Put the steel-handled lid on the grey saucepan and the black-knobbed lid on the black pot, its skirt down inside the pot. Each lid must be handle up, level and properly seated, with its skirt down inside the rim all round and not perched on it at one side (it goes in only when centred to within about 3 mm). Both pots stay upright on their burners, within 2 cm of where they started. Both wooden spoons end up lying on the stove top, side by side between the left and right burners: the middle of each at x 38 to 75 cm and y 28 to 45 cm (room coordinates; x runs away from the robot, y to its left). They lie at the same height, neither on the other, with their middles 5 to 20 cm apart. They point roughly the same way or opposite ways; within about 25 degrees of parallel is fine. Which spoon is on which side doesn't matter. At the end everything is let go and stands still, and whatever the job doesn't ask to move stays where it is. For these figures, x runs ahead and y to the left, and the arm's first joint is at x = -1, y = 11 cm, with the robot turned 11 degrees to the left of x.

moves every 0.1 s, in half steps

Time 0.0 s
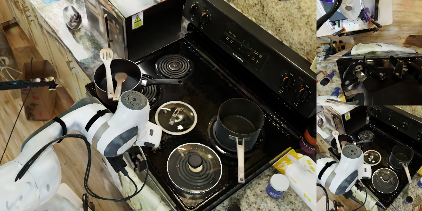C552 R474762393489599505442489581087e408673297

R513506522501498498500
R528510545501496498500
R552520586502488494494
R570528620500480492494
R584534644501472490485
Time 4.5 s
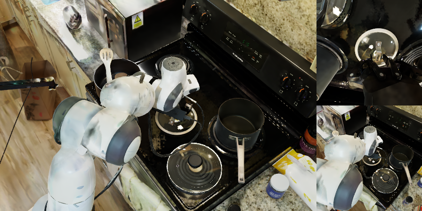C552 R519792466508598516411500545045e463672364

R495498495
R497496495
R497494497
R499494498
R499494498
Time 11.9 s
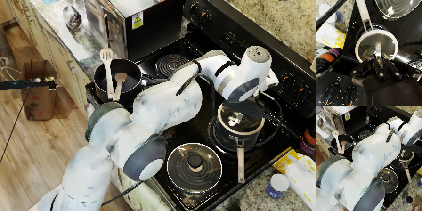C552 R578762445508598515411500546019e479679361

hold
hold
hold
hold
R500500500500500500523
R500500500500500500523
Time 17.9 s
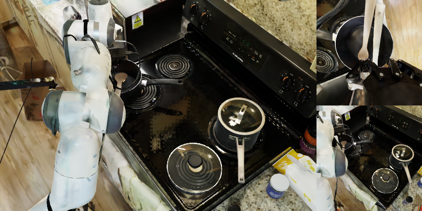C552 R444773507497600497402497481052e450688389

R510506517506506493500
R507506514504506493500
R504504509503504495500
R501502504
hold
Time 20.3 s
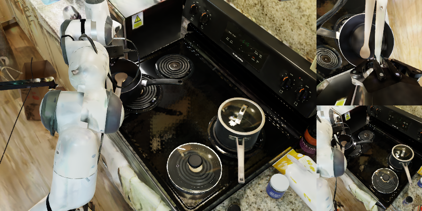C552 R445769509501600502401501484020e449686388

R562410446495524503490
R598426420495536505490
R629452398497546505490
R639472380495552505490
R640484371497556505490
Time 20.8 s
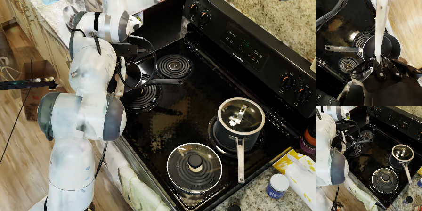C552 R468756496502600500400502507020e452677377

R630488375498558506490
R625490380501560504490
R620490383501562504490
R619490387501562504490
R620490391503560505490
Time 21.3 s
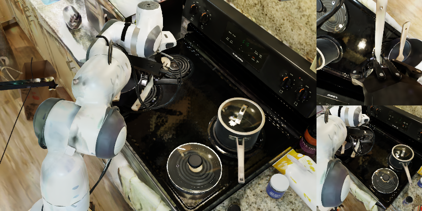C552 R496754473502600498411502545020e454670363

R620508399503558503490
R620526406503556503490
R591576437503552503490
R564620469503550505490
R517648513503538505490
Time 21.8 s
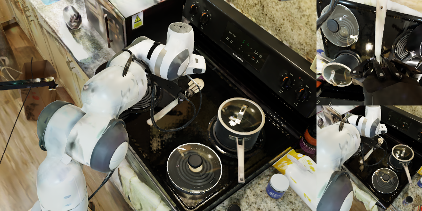C552 R518761457502600499429502571020e456667357

R486662546501528504490
R467648564501516504490
R461630568501510504490
R465600563
R473578555
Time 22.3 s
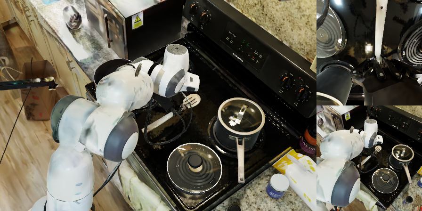C552 R515788462500600499438501579020e461673366

R479558546
R485546542
R488536538
R488530536
R491526535
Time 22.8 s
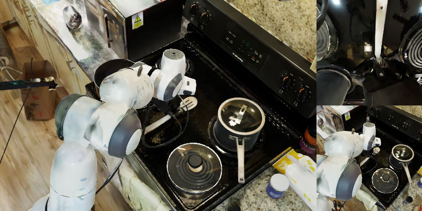C552 R513795465500600499439500579020e463676370

R491524535
R493520533
R493518533
R494514531500498500526
R496512530500498500526
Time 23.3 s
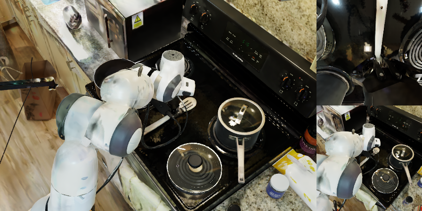C552 R512797466500600500439500579024e463677371

R496510530500498500526
R497510528498500499518
R497510528498500499510
R498510524
R500508516
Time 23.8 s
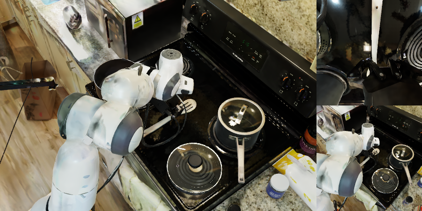C552 R511798469500600500439500579046e463678373

R502504509
hold
R501496496
R500494494
R498496491
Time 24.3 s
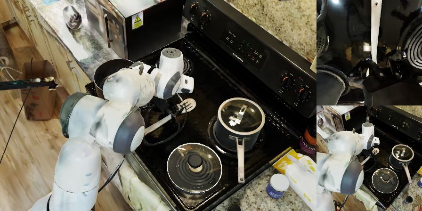C552 R512799470500600499439501579046e464679374

R498498493
R498498493
R500498494
R499498496
R497498495
R497498495
R497498495
R493470488
R489442479
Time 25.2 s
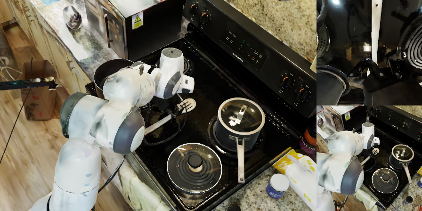C552 R512797470500600499439501579046e464678373

R475394471499492502500
R459358466499486504500
R430340482496468507500
R407338500495452511500
R384364538492436514500
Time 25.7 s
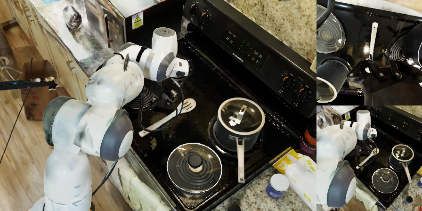C552 R504775466499600495431503572046e458671365

R371392573490428516500
R363430604485424517505
R363458627483422516505
R368488641482422514505
R372512648482424512500
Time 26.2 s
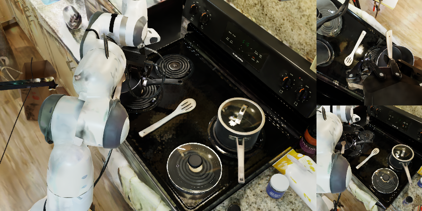C552 R475756480497598483405503531051e454676374

R384558633483430510500
R395596617483436508500
R429616580488456507500
R458620551494472507500
R483598526498484506500
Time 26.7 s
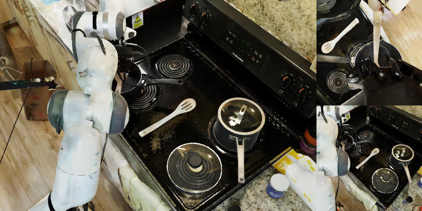C552 R458770493501596473400502503052e452692392

R498574516503490505500
R501552513505492503500
R500542508505492503500
R498536506505492503500
R497532505503492503500
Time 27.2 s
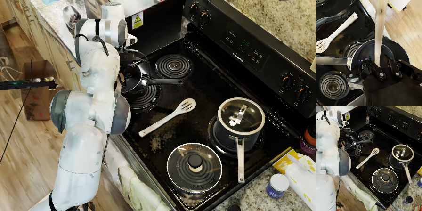C552 R458778493501596473400501502052e453694393

R497526505503492503500
R496520507503492503500
R497518510505492503500
R497516512505492503500
R497516510505492503500
R497516510505492503500
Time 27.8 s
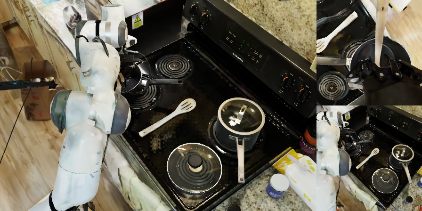C552 R458780493501596473400501500052e453694393

R498514506503494503500
R499510504
R499504502
hold
hold
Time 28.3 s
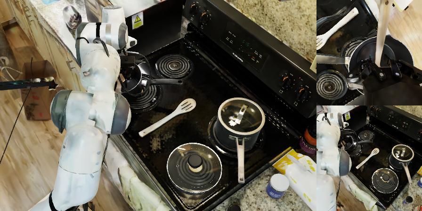C552 R458782494501597474400500498052e453694393

R496498501
R496498501
R496498501
R496498499
R498498499
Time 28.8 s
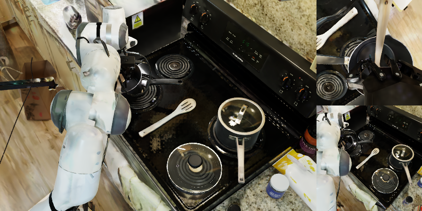C552 R458782494500597474400499498052e453694393

hold
hold
hold
hold
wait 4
R500500500500500500460
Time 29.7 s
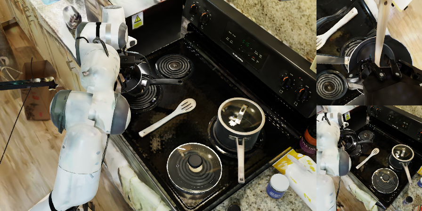C552 R458782494500597474400500498050e453694393

R500500500500500500460
R500500500500500500460
R500500500500500500460
R500500500500500500469
R500500500500500500479
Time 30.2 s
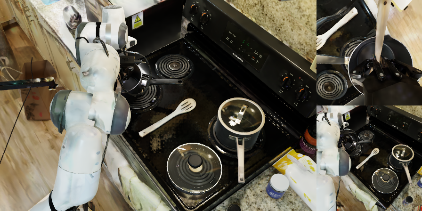C552 R458782494500597474400500498021e452693393

R497484489500500500479
R495466478500500500479
R492432461500502500490
R492404446498506499490
R515380427511518499490
R539368415521532499490
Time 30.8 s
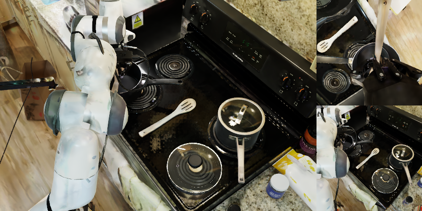C552 R457768490499598478400499501021e451685385

R589400406534544497490
R628436399543552495490
R653484398544556489490
R658514397545560487490
R652530404537562485490
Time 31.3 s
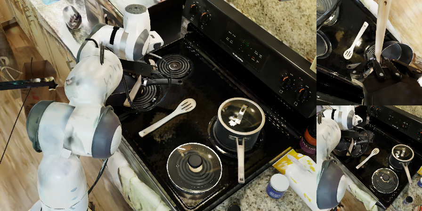C552 R481756479499600503404498528021e451668362

R644532410531562485490
R639530419519560491490
R639526429512558495490
R636544441505556497490
R635562451502554499490
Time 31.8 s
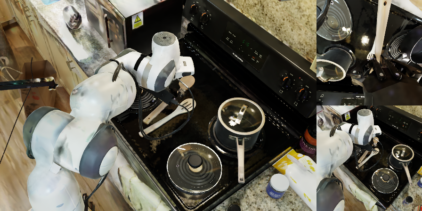C552 R512762462509599514422498562021e451664351

R610596469501548498490
R589622484499542498490
R556632500499528498490
R532628511497518497490
R516604517499508496490
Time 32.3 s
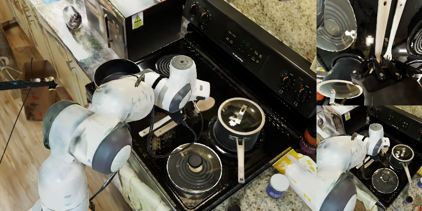C552 R528783454511599513440497580021e459668357

R507584519499504496490
R506562518
R504550518
R504538516
R504534516
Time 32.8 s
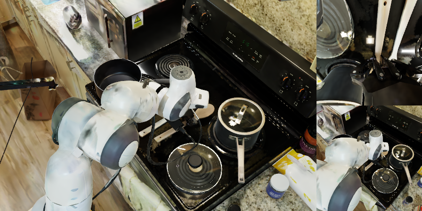C552 R529794454511599513441496581021e462671362

R502528515
R502524515
R502522515
R502520515
R502516515497500497525
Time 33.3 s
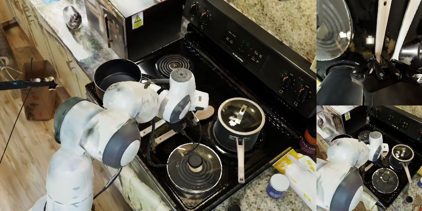C552 R529796454512599513441497581021e463672363

R502514517497500497525
R502512517499500498525
R502510517499498498518
R502510517499498498509
R500510516
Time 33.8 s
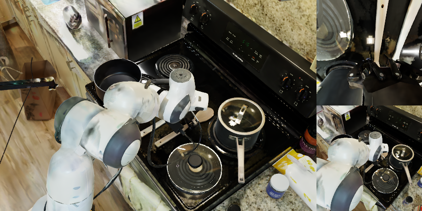C552 R529797454512599512441498581046e463672363

R500508516
R500504515
R504502509
R503498503
R504498499
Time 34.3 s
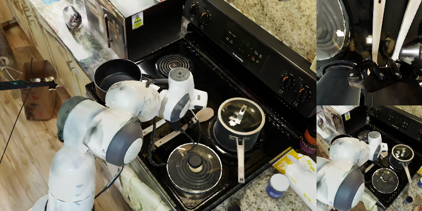C552 R529798457513598512441498581046e464673365

R501498496
R499498496
R497500497
R497500497
R497500497
R497500495
R499500496
R499500496
R499484473
R499470450
R498442406498498499507
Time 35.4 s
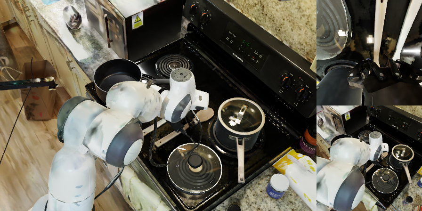C552 R530797456513598512441498581046e464673364

R493416370498496499507
R486394341498496499519
R480384327498494499513
R473384321499494502524
R469390320501494502515
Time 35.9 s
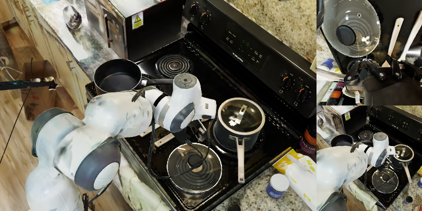C552 R533782433515598509441501580066e454664347

R472414323501494502518
R476438326503494503511
R479490368503494503500
R481532408505494503500
R483552454505496503500
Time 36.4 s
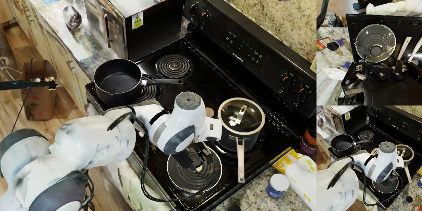C552 R533773403515599508440503580084e440660329

R489556487505496503500
R495546503506496502500
R502536509506496502500
R504528509506496502500
R504520509506496502500
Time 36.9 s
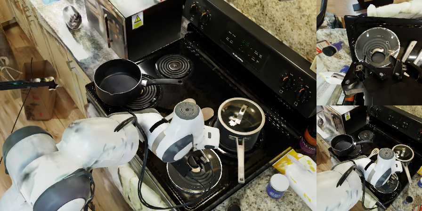C552 R532781401514599507439503579084e442661330

R504512509508498500500
R504508507508498500500
R502504507508498500500
R501504504506498502500
R501502504506498502500
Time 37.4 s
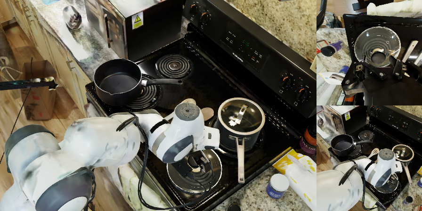C552 R532782402514599508439502579084e442661331

R501502504506498502500
R501502504
R499502504
R497502505
R497502505
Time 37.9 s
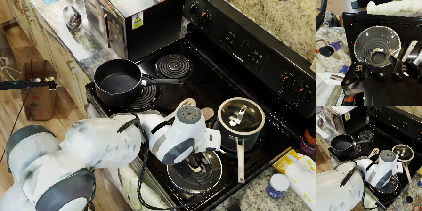C552 R533782402514599510439500579084e443661331

R497500505
hold
hold
hold
hold
